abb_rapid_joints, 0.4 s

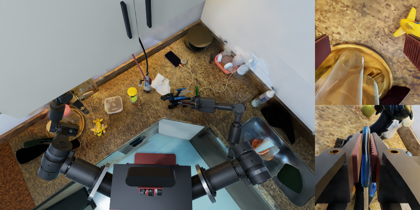R joints -98 88 132 -112 90 94 -112, 433 -186 134, 23 89 -40, 78 8 62, 9. L joints 51 71 -97 -114 -47 143 -5, 371 482 142, 0 2 -100, -68 -73 -2, 86. Camera -2 -18 1294, 33 0 -94, 2 -100 0
T_ROB_R: MoveAbsJ [-98.1,88.0,131.8,-112.1,90.5,94.5,-112.0], vmax, fine, tool0;
T_ROB_R: g_MoveTo 9.1;
T_ROB_L: MoveAbsJ [51.0,70.8,-96.6,-113.6,-47.2,143.4,-4.9], vmax, fine, tool0;
T_ROB_L: g_MoveTo 85.6;

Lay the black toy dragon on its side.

T_ROB_R: MoveAbsJ [-97.0,87.7,133.3,-113.9,90.9,95.8,-110.0], vmax, fine, tool0;
T_ROB_R: g_MoveTo 0.0;
